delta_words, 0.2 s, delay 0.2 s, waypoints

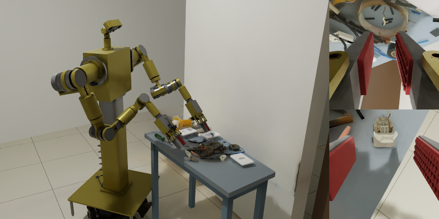R 95 792 1574, 62 69 -36, -47 -4 -88, 52. L 262 769 1744, 50 75 -43, 48 17 86, 20. Camera 873, 0 34 94, 100 0 0

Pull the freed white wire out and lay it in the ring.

R left 9 up 16 away 7 tipaway 1 open 2 L right 0 tipaway 0 open 1
